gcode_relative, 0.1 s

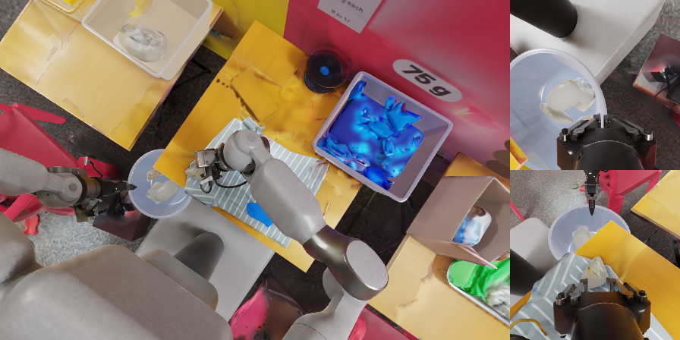R 249 156 20, -36 36 -86, 70 71 0, 32. L 62 330 -82, 17 -20 -96, -65 71 -26, 4. Camera 298 -25 972, 5 4 -100, 57 -82 0

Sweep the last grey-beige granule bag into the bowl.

T1 G91 G1 X-12.5 Y11.5 Z0.6 A1.4 B1.2 C0.6 S31.6
T2 G91 G1 X0.0 Y0.0 Z0.0 A0.0 B0.0 C0.0 S0.0
